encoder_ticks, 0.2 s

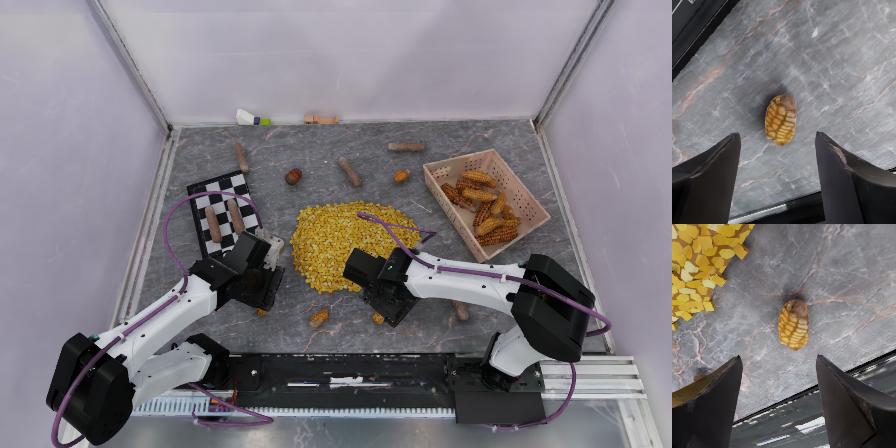R joints 61 90 55 -51 14 104, 137 -62 55, 23 -6 -97, -67 -73 -12, 55. L joints -31 60 31 -39 -3 -8, 165 211 55, 34 -16 -93, -38 -92 2, 51. Camera -153 0 959, 49 4 -87, 1 -100 -4
2744,3074,2672,1464,2202,3235,55,1700,2727,2401,1600,2017,1959,51

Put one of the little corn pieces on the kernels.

2744,3074,2672,1464,2202,3235,55,1700,2759,2395,1613,2027,1997,51
